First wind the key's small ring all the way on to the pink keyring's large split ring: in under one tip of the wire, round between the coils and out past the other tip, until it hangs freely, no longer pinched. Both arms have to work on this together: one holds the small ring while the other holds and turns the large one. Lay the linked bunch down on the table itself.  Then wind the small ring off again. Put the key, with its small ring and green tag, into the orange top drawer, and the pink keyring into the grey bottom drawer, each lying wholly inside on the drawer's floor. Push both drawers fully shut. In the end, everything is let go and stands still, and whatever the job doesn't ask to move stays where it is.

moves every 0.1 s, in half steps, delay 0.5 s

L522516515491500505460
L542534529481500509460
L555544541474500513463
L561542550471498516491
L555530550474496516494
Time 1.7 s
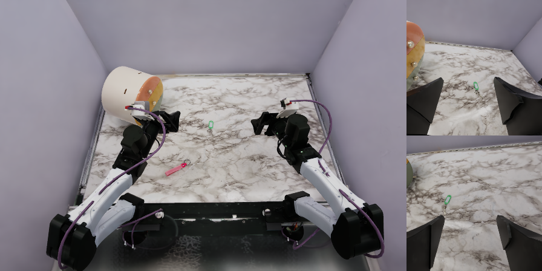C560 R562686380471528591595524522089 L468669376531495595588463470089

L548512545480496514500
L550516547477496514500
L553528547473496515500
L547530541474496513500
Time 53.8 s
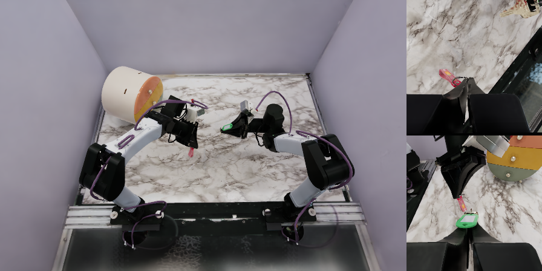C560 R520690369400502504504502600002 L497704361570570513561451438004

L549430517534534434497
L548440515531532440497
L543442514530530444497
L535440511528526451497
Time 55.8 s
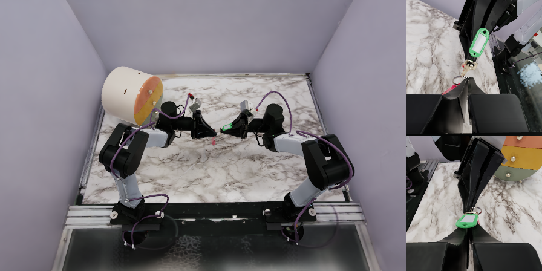C560 R520690369400502504504502600002 L514694368600501496497453412004

L500492506
L500496506
L501498504
L501500504
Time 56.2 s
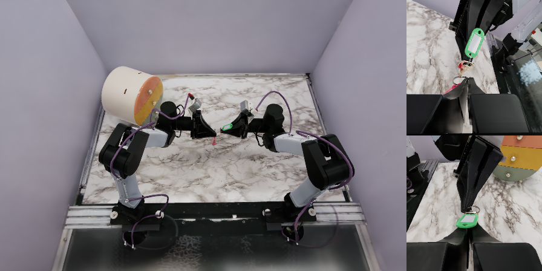C560 R520690369400502504504502600002 L514693367600500494495454411004

hold
hold
hold
hold
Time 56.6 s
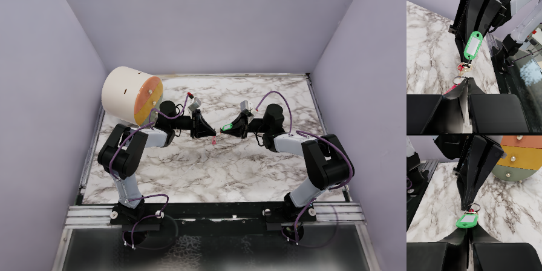C560 R520690369400502504504502600002 L514692368600499494495455411004

hold
hold
hold
L506498497
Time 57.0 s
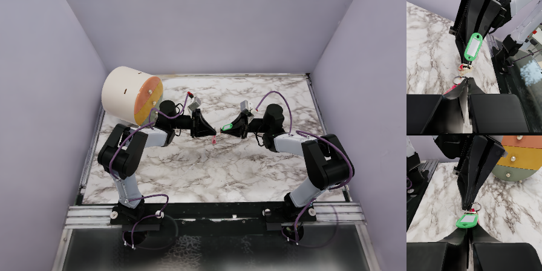C560 R520690369400502504504502600002 L514691368600499494495455411004

L510496496
L514494495
L517492495
L519490493
L521488491
L516488493
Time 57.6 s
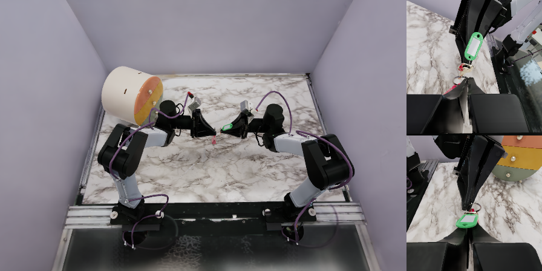C560 R520690369400502504504502600002 L514692368600500494495454411004

L513490496
L509492497
L509494497
L507494496
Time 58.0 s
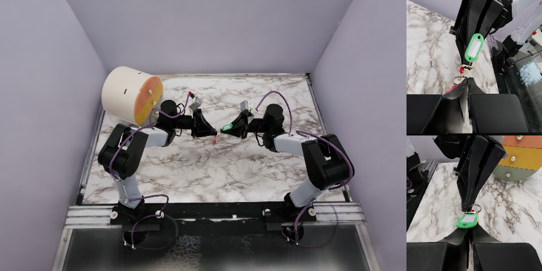C560 R520690369400502504504502600002 L515691367600500495495454411004

L507494496
L506494497
L504496499
hold
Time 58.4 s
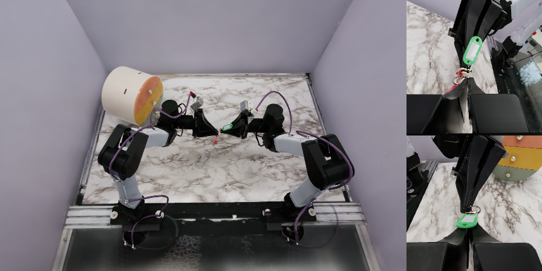C560 R520690369400502504504502600002 L516691367600500495496454411004

hold
hold
L502500496
L503498494503500500497
